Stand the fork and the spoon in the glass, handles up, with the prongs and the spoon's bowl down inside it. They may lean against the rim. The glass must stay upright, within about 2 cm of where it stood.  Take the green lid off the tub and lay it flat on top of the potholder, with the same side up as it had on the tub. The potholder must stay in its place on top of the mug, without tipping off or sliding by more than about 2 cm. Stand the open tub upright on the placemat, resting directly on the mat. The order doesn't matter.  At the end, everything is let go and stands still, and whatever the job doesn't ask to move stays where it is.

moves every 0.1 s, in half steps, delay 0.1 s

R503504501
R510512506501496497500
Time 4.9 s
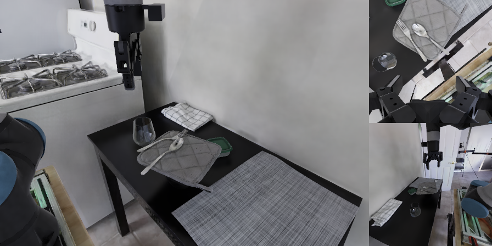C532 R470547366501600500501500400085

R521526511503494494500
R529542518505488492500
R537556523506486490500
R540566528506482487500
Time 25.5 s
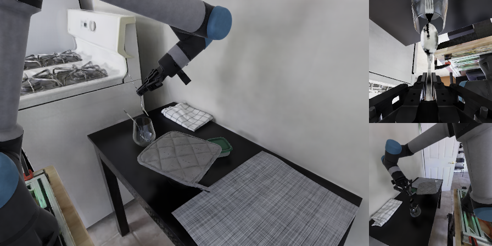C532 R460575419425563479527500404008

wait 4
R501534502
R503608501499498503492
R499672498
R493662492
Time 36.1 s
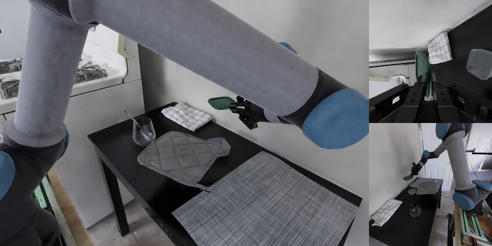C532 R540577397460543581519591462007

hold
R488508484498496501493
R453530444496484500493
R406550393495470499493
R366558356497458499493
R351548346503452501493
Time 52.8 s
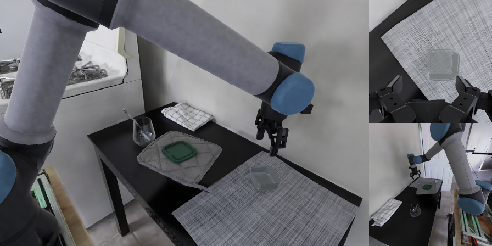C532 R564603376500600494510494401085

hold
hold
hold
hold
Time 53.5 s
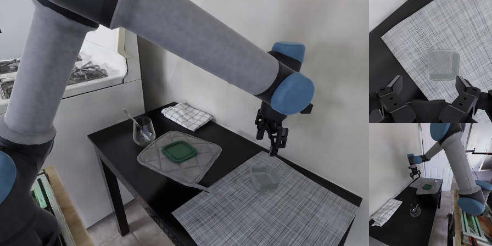C532 R564603376500600494511494401085

done
